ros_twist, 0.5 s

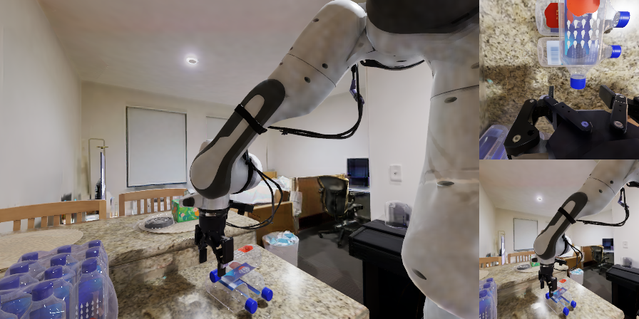R 470 86 117, 6 1 -100, -100 0 -6, 80. Camera 32 397 400, 72 -70 2, -70 -72 -2

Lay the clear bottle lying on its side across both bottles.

twist: {linear: {x: -0.002, y: 0.031, z: 0.067}, angular: {x: 0.00, y: 0.00, z: -0.01}}
gripper: {position: 0.080}
